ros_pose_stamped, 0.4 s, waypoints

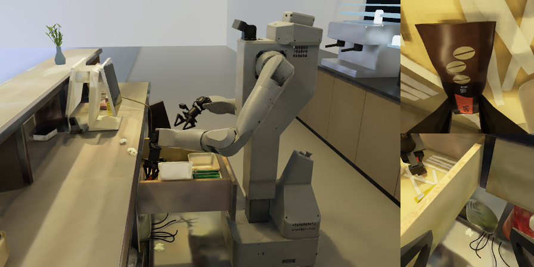R 445 -197 -17, 71 44 -55, 51 -86 -3, 89. L 621 168 -163, 20 33 -92, -85 53 1, 30. Camera 550 1857 689, -10 -93 -34, -99 11 0
right_pose: {position: {x: 0.4453, y: -0.1966, z: -0.0168}, orientation: {x: -0.850, y: -0.229, z: -0.454, w: 0.139}}
right_gripper: {position: 0.0892}
left_pose: {position: {x: 0.6211, y: 0.1682, z: -0.1629}, orientation: {x: -0.477, y: 0.857, z: 0.099, w: 0.171}}
left_gripper: {position: 0.0299}

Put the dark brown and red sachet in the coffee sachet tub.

right_pose: {position: {x: 0.4514, y: -0.1616, z: 0.0021}, orientation: {x: -0.808, y: -0.443, z: -0.339, w: 0.191}}
left_pose: {position: {x: 0.5299, y: 0.1049, z: -0.1099}, orientation: {x: -0.487, y: 0.858, z: 0.079, w: 0.144}}
left_gripper: {position: 0.0000}
